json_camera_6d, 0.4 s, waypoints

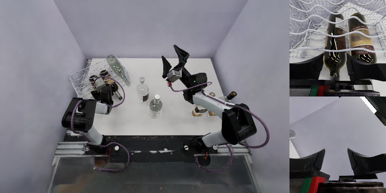R 122 -217 642, -70 -69 -18, 55 -37 -75, 84. L -316 -28 943, -53 -50 68, 82 -49 28, 75. Camera 853, 0 -50 -87
{"right": {"position": [0.122, -0.217, 0.642], "rotation": [-0.448, 0.627, -0.638, 0.551, -0.368, -0.749], "gripper": 0.084}, "left": {"position": [-0.316, -0.028, 0.943], "rotation": [-0.196, -0.710, -0.677, 0.824, -0.494, 0.279], "gripper": 0.075}}

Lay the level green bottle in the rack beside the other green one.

{"right": {"position": [0.122, -0.217, 0.642], "rotation": [-0.448, 0.627, -0.637, 0.551, -0.367, -0.749], "gripper": 0.084}, "left": {"position": [-0.314, 0.000, 0.958], "rotation": [-0.184, -0.786, -0.590, 0.833, -0.444, 0.331], "gripper": 0.084}}
